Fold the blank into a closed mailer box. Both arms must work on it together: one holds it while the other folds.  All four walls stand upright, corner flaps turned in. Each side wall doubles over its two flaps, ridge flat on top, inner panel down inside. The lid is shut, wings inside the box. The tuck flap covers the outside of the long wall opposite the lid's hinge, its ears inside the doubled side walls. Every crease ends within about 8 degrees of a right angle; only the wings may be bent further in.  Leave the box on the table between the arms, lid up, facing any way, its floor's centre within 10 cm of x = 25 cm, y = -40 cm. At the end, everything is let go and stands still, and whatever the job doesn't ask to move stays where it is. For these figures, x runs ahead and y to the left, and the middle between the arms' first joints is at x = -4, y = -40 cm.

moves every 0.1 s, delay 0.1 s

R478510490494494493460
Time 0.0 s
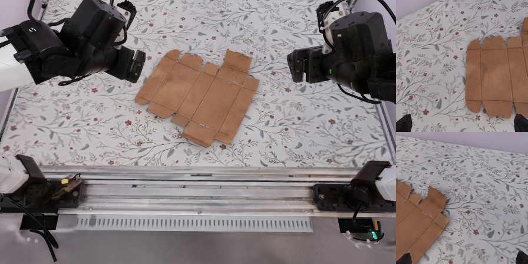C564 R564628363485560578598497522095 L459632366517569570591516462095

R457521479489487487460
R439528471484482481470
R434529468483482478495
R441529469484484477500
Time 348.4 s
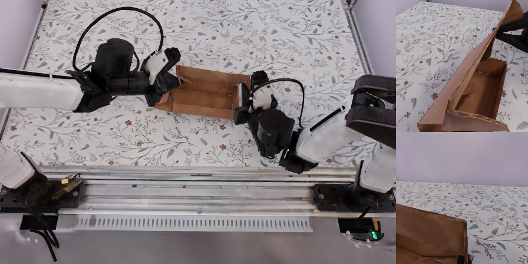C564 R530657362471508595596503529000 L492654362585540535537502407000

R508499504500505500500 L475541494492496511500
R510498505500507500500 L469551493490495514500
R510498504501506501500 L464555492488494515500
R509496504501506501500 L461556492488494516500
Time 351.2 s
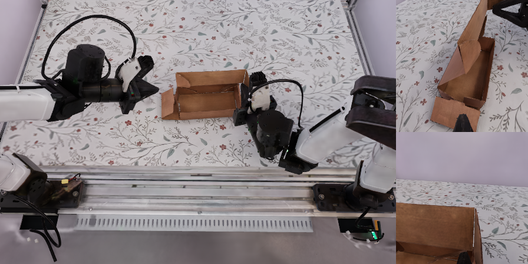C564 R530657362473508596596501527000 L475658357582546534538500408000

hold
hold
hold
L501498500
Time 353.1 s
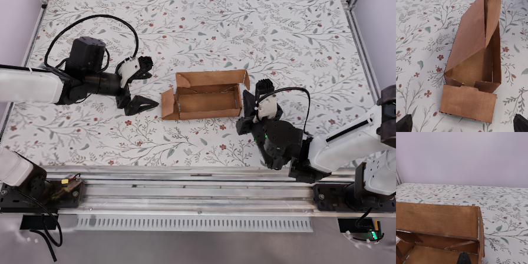C564 R531650353468506595595506532000 L472666363582552523526501403094

R500499492489477483500 L500522498497513503500
R497510492487474478500 L502523496497511503500
R493515491486472476500 L504522495497509502500
R488513492486470476500 L505521495498508501500
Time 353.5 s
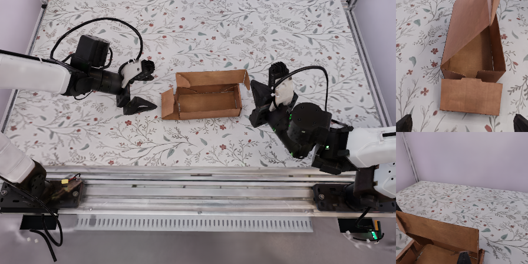C564 R533641352453513587588505547000 L471672364582555514516501401094

R484508493487469478500 L506520496498507501500
R482510496487469478500 L506513498499506500500
R481512497486468479500 L506505500500504499500
R480512498486467480500 L506499500500503498500
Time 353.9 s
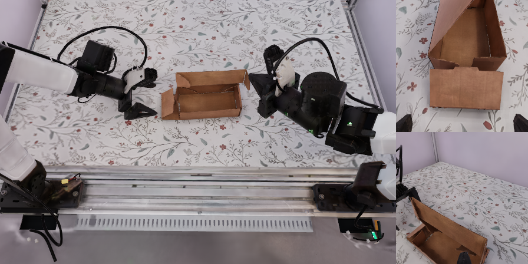C564 R531637354437528573575499566000 L471679363581558509512499401094

R479511500486467482500 L506498500500503498500
R478512500486466483500 L505499499
R478511499486466484500 L505499499
R479508499487466485500 L504500499
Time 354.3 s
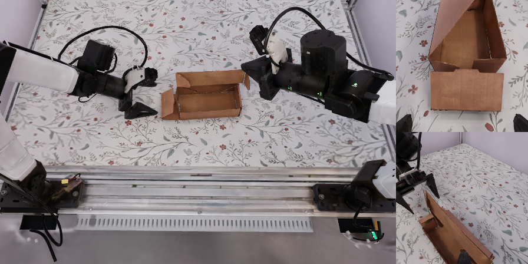C564 R526634359427544552557498582000 L472678363582557509510500401094

R480506498487466486500 L502501498
R483507497487467487500 L501502498
R486509496486467487500 L500501498
R487516495486469487500
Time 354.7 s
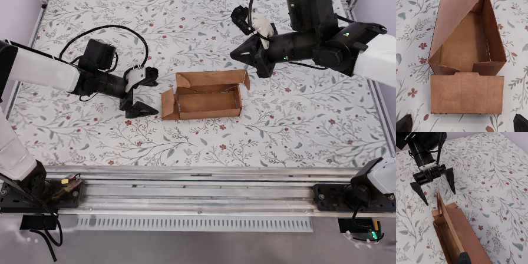C564 R519631364422556527533501594000 L472678364583556508509500400094

R488520495486471488500
R491523491487476490500
R495524489488480491500
R498522488490483493500
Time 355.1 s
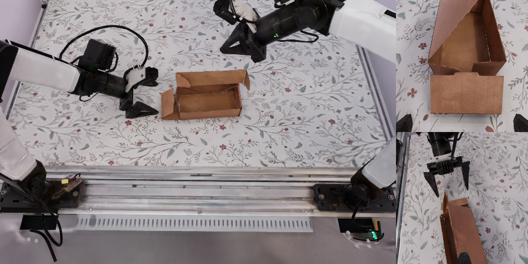C564 R514633368424565505512506599000 L472678363583556508509500400094

R498518490491485495500
R498517492492487496500
R498517494492488496500
R497516494492489496500
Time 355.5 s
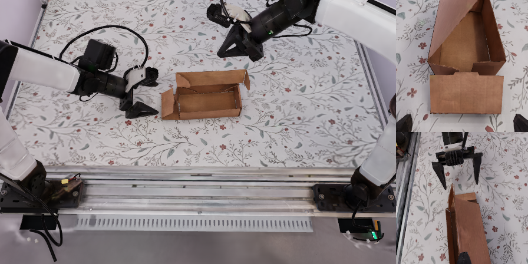C564 R513636368428569494501510599000 L472678363583556507509500400094

R497515494492490497500
R499513493493492498500
R501511491493494499500
R501509491494495500500
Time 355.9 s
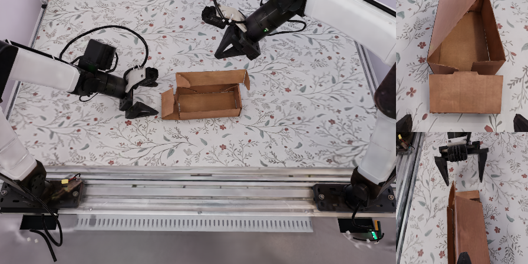C564 R512638368431571488496512599000 L472678363582556507509499400094

R501507493494496500500
R500507494495497500500
R500507494495497500500
R500507495495497500500
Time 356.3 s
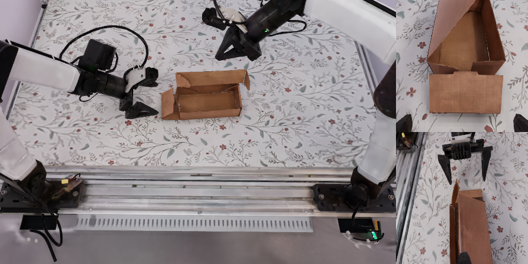C564 R512638367431571486494514599000 L472678363582556507509499400094

R500506496496498500500
R500503498
hold
R500498499
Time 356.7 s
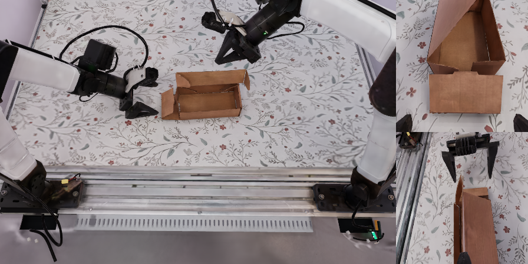C564 R512640366432571481492518598000 L472678363582556507509499400094

R500498500
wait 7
L503503500
L506505500
L509508500
L510511502
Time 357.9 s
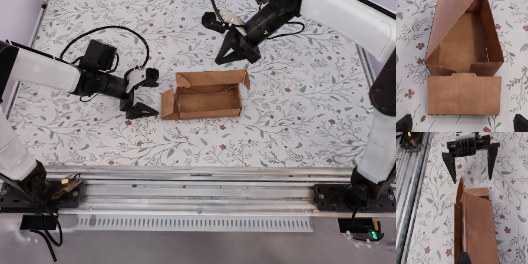C564 R512640366432571481492518598000 L473678363583556506508499400094

L510512503
L510511505500499501500
L508507506
L507505507
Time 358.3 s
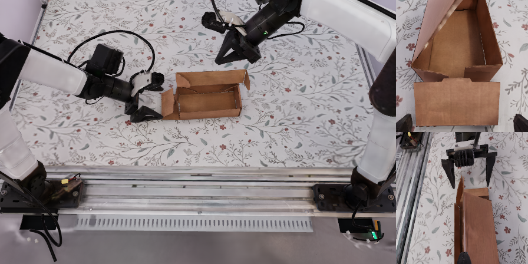C564 R512640366432571481492518598000 L476681361582556504506498400094

L507504509502498500500
L508504509502498500500
L509505508502498500500
L508505508502497500500
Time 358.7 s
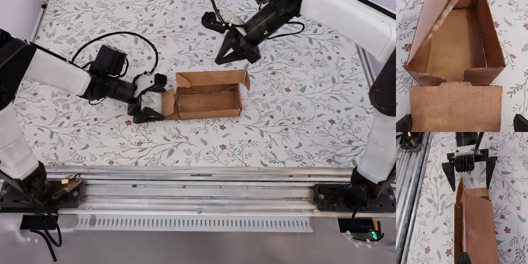C564 R512640366432571481492518598000 L478683361582557504506498400094

L508504508502497500500
L506503508502497500500
L504502508
L502502508
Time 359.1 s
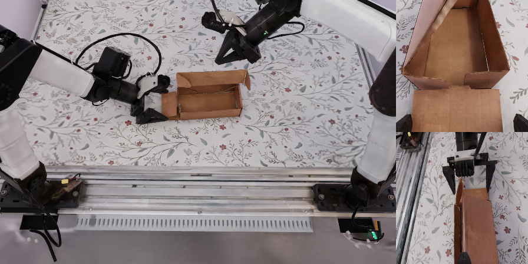C564 R512640366432571481492518598000 L479684361582557504506498400094

L502501508
L502501507
L502502507
L501501506
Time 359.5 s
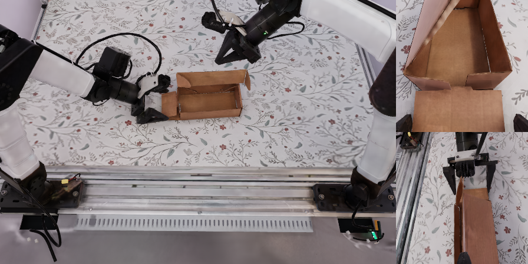C564 R512640366432571481492518598000 L480684362582557505507499400094

L501500505
L501499503
hold
hold
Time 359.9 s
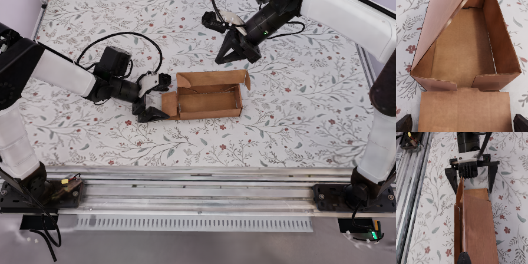C564 R512640366432571481492518598000 L480684364582557507509500400094

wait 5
L500500498
L500499498499499500500
L500499498
hold
hold
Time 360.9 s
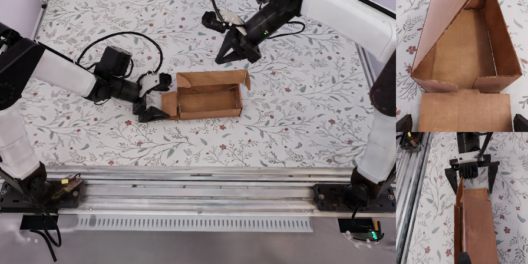C564 R512640366432571481492518598000 L480684363582557507509499400094

hold
hold
hold
hold
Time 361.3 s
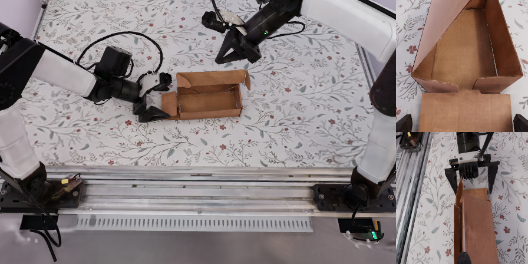C564 R512640366432571482492518598000 L480684364582557507510499400094

L499499498
L499499498
hold
L500498500
L500497501
L500497501
L500497500
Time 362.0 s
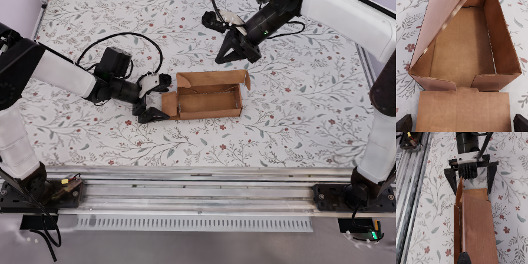C564 R512640366432571482492518598000 L480684363582557507510498400094

hold
hold
hold
hold
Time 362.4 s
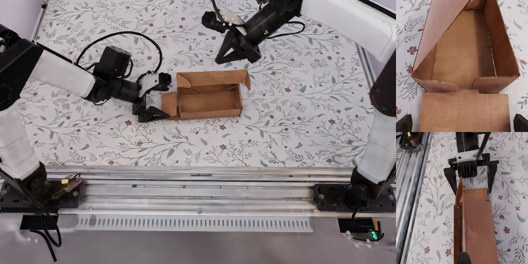C564 R512640366432571482492518598000 L480683363582556508510499400094

hold
L500503499
L501504498
L501506498
L502507499
L503508500
L503510501
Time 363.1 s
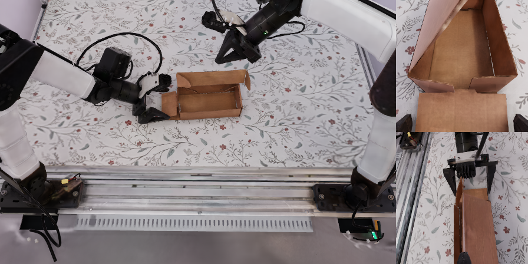C564 R512640366432571482492518598000 L480684363582556508509500400094

L503512500
L502514500
L501514500
L500512500
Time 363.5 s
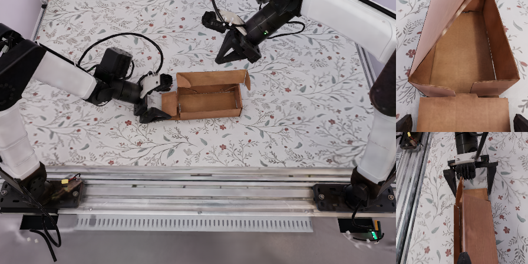C564 R512640366432571482492518598000 L481684363583556508509501400094

L500511500
L500510500
L500510500
L500509499
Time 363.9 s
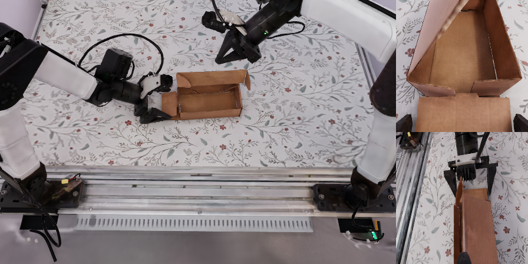C564 R512640366432571482492518598000 L481685363583556508509500400094

L500505500
hold
hold
hold
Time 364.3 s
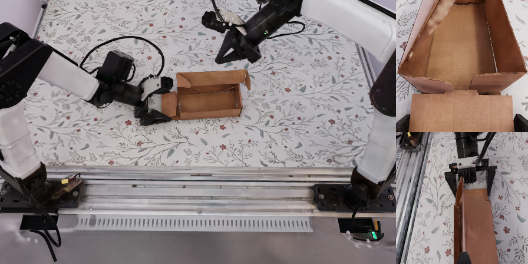C564 R512640366432571482492518598000 L481687363582557507510499400094

hold
R500500500500500500536 L501499501501500500476
R500500500500500500536 L500499502501500500476
R498506499500500500528 L501499502501500500484
R496511498 L500499501500500500490
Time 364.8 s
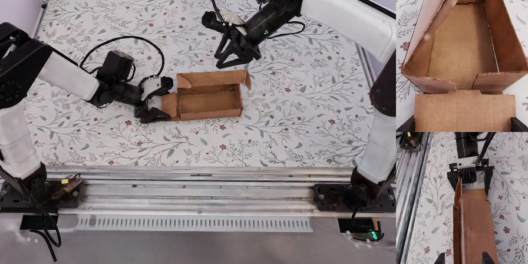C564 R512640366432571482492518598034 L481687363582557507510499400081

R494516497 L500499501500500500490
R494522494 L501499501501500500490
R495523494
R494522493
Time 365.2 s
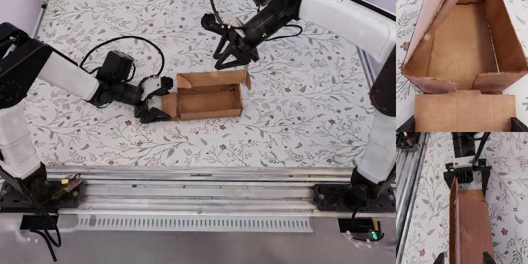C564 R512643367431570483492516598035 L481687363582557507510499400081

R493520492
R492520491
R494516492
R495516492
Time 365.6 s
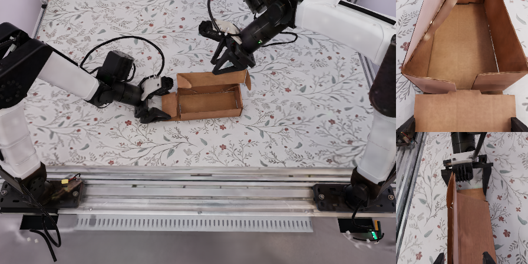C564 R510647367431570483492516598035 L481687363582557508510499400081

R496515492
R496517492
R496517491
R495515491
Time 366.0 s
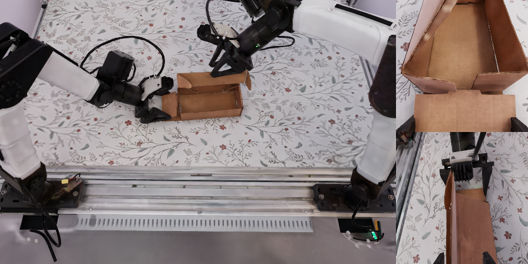C564 R509649367430570484493515599035 L481687363582557508510499400081

R496516491498500498500
R496517491497500498500
R497515492497500498500
R498513492497500498500
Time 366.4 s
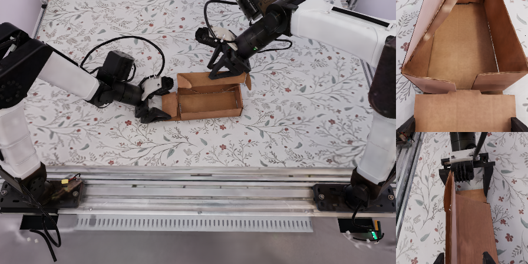C564 R508651366430570484493515599035 L481687363582557508510499400081

R499512492497500498500
R499513492497499498500
R500513491497499497500
R500512492497499497500
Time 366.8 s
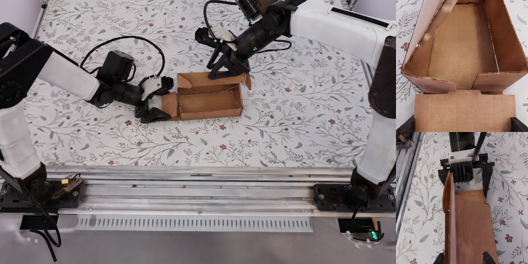C564 R508651366430570484493515599035 L481687363582557508510500400081

R500511492497499498500
R500509495497500498500
R501507497
R500503500
